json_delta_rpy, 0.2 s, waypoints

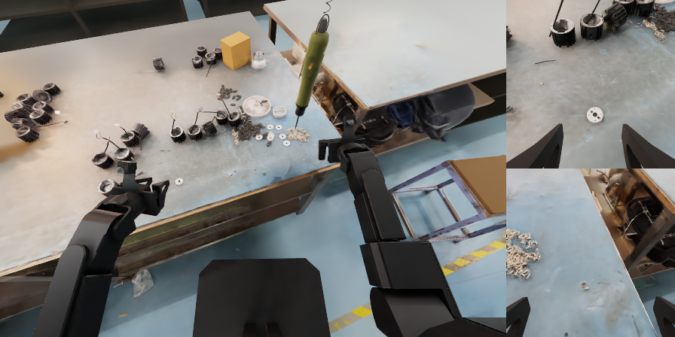R 609 -259 65, 84 -6 -54, 2 -99 14, 99. L 450 283 102, 82 -16 -55, -19 -98 0, 48. Base. Camera 220 21 572, 50 0 -87, -2 -100 -1

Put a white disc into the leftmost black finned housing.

{"left": {"position": {"x": 0.1, "y": -0.1, "z": -0.1}, "rotation": {"roll": 0.0, "pitch": 0.1, "yaw": 0.0}, "grip": 0.47}, "base": {"forward": 7.6, "left": 3.5, "turn_left": -0.2}}
